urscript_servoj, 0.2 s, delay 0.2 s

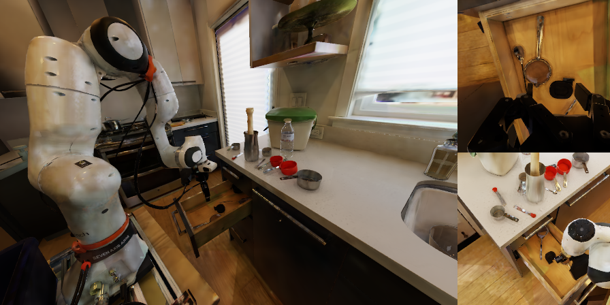R joints 18 18 -9 -153 -15 168 49, 386 53 -147, -5 -11 -99, 44 89 -12, 64. Camera 48 -487 379, 65 64 -40, 67 -73 -9
servoj([0.3099, 0.3106, -0.1611, -2.6621, -0.2578, 2.9293, 0.8595])
rq_move(70)

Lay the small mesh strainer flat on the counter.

servoj([0.3623, 0.4935, -0.2111, -2.6796, -0.2727, 3.1233, 0.8955])
